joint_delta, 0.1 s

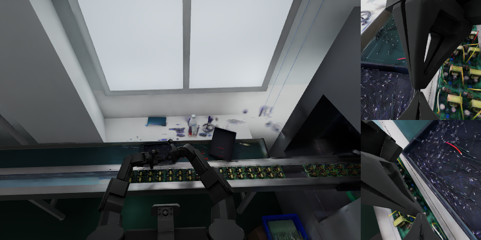R joints -49 10 43 -58 -69 25 65, 548 30 102, 8 75 -65, 76 -47 -45, 0. L joints 42 -16 -25 57 27 -66 -28, 545 54 91, 24 -85 -47, -97 -24 -6, 0. Camera -109 -54 1141, 70 -1 -72, -3 -100 -2

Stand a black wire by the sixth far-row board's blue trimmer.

R500500500500500500500499 L500500500500500500500514
